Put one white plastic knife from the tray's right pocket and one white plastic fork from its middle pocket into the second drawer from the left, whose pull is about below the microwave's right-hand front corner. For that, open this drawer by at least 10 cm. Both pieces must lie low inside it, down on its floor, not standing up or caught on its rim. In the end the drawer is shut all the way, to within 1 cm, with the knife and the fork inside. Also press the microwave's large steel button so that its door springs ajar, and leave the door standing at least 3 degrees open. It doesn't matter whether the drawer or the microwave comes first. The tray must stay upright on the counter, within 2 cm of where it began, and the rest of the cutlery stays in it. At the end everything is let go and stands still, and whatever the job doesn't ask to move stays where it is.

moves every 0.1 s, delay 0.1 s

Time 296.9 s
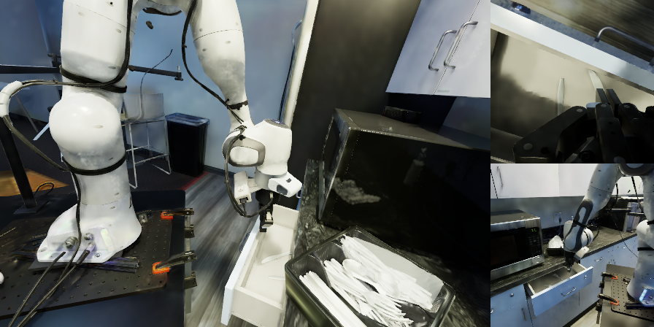C523 R523608376503600501493499600000e453454370

R466500518
R469506519499502497500
R467511522499502496500
R470521524499502496500
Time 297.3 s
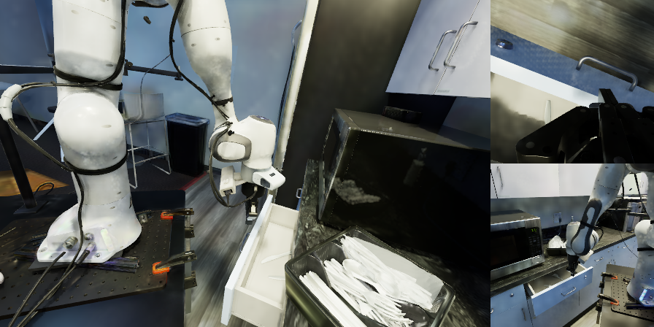C523 R514609382502600501493499600000e449452371

R473529525500502495500
R477536522500502495500
R485545514499502495500
R492551507498501495500
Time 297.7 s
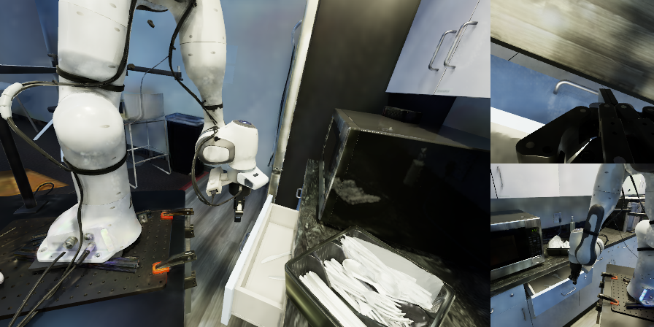C523 R505617390505600502495498600000e453455375

R498551503499501495500
R504554503499500495500
R509555504500500495500
R511548505500500495500
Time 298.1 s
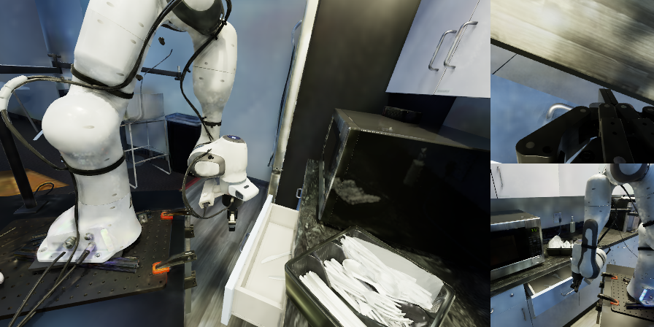C523 R503630391508600500495500600000e466465379

R515539504501500495500
R518531503501499494500
R525518501501499493500
R529509498501499493500
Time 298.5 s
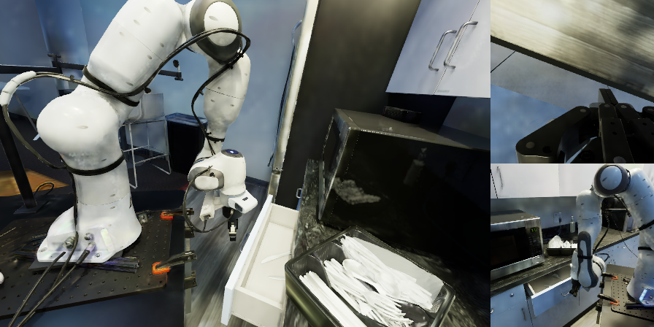C523 R506639390511599500496501600000e476474381

R536503495501499492500
R541500491501499491500
R546500487501499490500
R554499484501499488500
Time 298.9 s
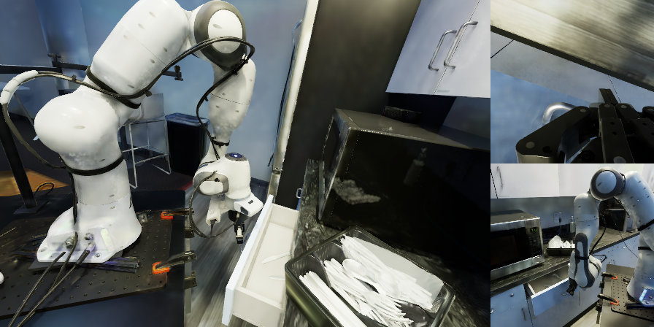C523 R513640389515599501496500600000e479477379

R562499481501499486500
R567498479501499485500
R568497479500499485500
R568496479500499485500
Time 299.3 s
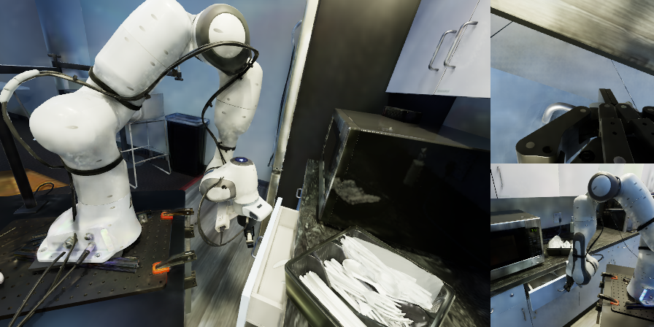C523 R526640385522597502496499600000e482479375

R563495481500499486500
R559495483500499487500
R551496486500499488500
R546496488500499489500
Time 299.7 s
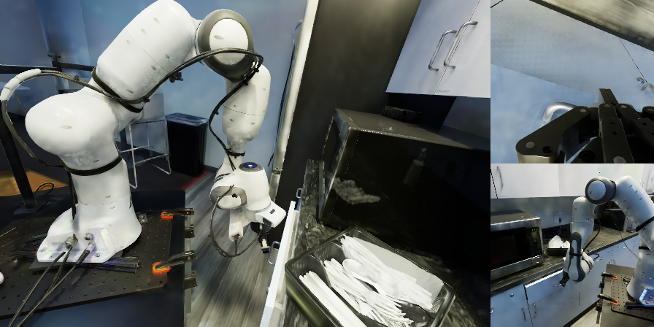C523 R539640380530595502496499600000e485482371

R541497490500499490500
R537497491500499491500
R532497493500499492500
R528497494500499493500
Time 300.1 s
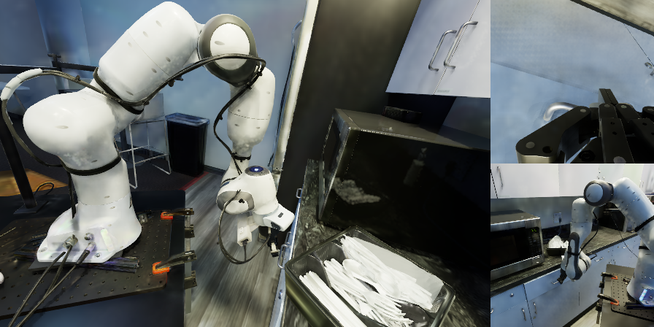C523 R546640378533594502496499600000e487484369

R523497496500499493500
R519497497500498494500
R517497498500498494500
R515497499500498494500
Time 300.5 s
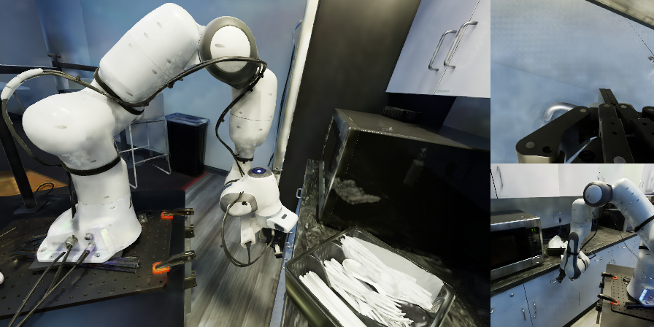C523 R548640377534594502496499600000e488485368

R515497499500499495500e502505503
R515497499500499495500
R508494502500500495500
R501490505500501495500
